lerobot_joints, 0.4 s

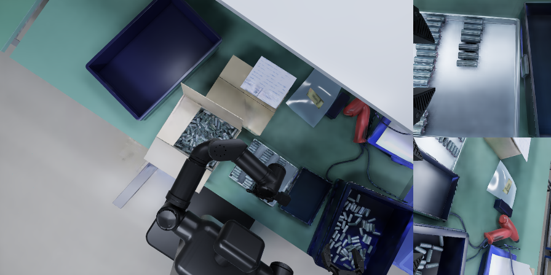R joints 27 -20 -76 -154 0 74 96, 260 -445 290, 74 32 -59, 39 -92 0, 108. L joints 83 173 78 -104 123 71 49, 323 -69 104, 30 -5 -95, -95 -6 -30, 58. Camera 274 252 1513, 4 3 -100, 55 -83 0
{"right_j1.pos": 26.5, "right_j2.pos": -20.3, "right_j3.pos": -76.4, "right_j4.pos": -154.3, "right_j5.pos": -0.1, "right_j6.pos": 73.5, "right_j7.pos": 96.4, "right_grip.pos": 100, "left_j1.pos": 83.2, "left_j2.pos": 172.8, "left_j3.pos": 78.1, "left_j4.pos": -104.2, "left_j5.pos": 123.1, "left_j6.pos": 71.5, "left_j7.pos": 49.2, "left_grip.pos": 54}

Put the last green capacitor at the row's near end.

{"right_j1.pos": 26.5, "right_j2.pos": -20.3, "right_j3.pos": -76.4, "right_j4.pos": -154.3, "right_j5.pos": -0.1, "right_j6.pos": 73.5, "right_j7.pos": 96.4, "right_grip.pos": 100, "left_j1.pos": 79.0, "left_j2.pos": 171.7, "left_j3.pos": 77.4, "left_j4.pos": -107.6, "left_j5.pos": 127.1, "left_j6.pos": 70.2, "left_j7.pos": 50.6, "left_grip.pos": 55}
